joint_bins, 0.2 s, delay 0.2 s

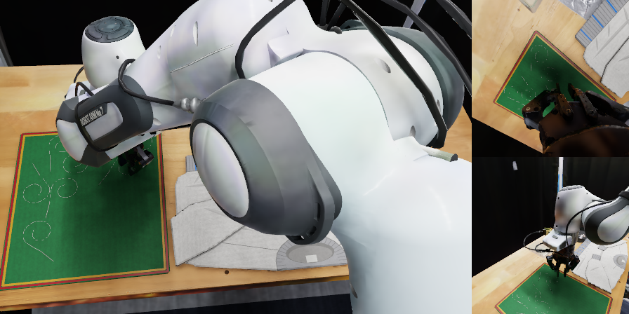R joints 24 31 8 -110 -6 144 -98, 535 334 64, 1 3 -100, -74 -67 -3, 23. Camera -8 214 856, 57 -10 -81, -6 -100 8

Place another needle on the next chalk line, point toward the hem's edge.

130 133 129 134 124 127 123 70
